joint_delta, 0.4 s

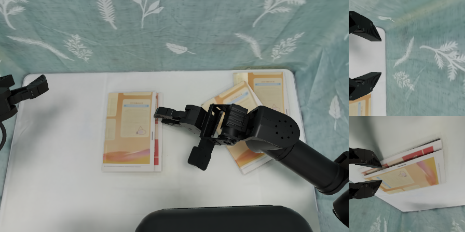R joints -15 -39 44 -119 50 -13 52, 359 60 55, 30 68 -67, 28 61 74, 33. L joints 35 63 55 -131 106 62 35, 430 398 212, 71 -3 -70, -4 -100 -1, 78. Camera 156 29 761, 28 -1 -96, -5 -100 0

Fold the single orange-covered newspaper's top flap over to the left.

R508513517523528499478499 L500500500500500500500499
